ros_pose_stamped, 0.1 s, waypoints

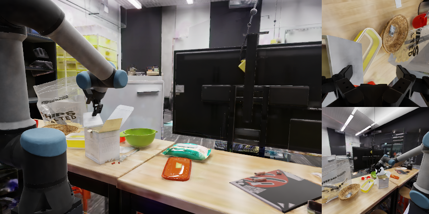R 470 271 235, 22 60 -77, 28 72 64, 85. Camera -403 -569 396, 89 43 -12, 43 -90 2
pose: {position: {x: 0.4702, y: 0.2711, z: 0.2351}, orientation: {x: 0.171, y: 0.924, z: 0.336, w: 0.058}}
gripper: {position: 0.0849}

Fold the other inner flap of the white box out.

pose: {position: {x: 0.4712, y: 0.2734, z: 0.2370}, orientation: {x: 0.169, y: 0.925, z: 0.336, w: 0.061}}
